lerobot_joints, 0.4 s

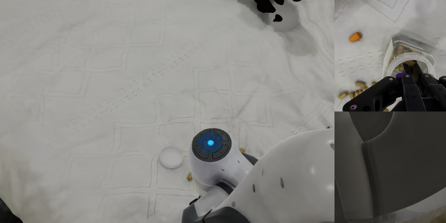R joints 8 30 -17 -130 -7 160 9, 532 -111 96, 2 -19 -98, 16 97 -18, 9. Camera 268 243 1011, 49 -37 -79, -61 -80 0
{"j1.pos": 8.3, "j2.pos": 30.0, "j3.pos": -17.0, "j4.pos": -129.6, "j5.pos": -7.0, "j6.pos": 160.4, "j7.pos": 8.9, "grip.pos": 10}

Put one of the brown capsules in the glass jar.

{"j1.pos": 7.3, "j2.pos": 30.8, "j3.pos": -16.2, "j4.pos": -128.8, "j5.pos": -6.5, "j6.pos": 160.5, "j7.pos": 8.6, "grip.pos": 0}
